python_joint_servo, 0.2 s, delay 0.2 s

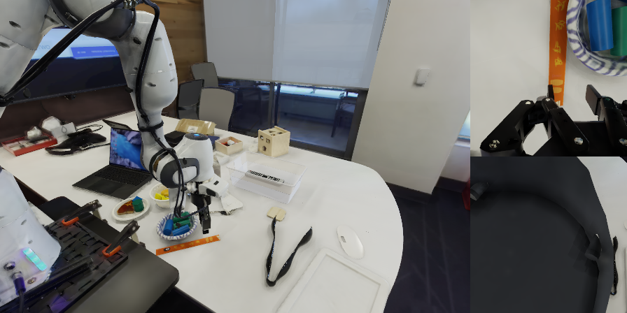R joints -29 41 1 -137 -10 177 22, 408 -194 60, -1 2 -100, 66 75 1, 46. Camera -49 -614 642, 76 47 -45, 52 -85 -2
arm.servo_j([-0.513, 0.707, 0.021, -2.387, -0.181, 3.085, 0.389])
arm.gripper.move(0.046)

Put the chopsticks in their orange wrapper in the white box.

arm.servo_j([-0.509, 0.694, -0.001, -2.419, -0.193, 3.116, 0.387])
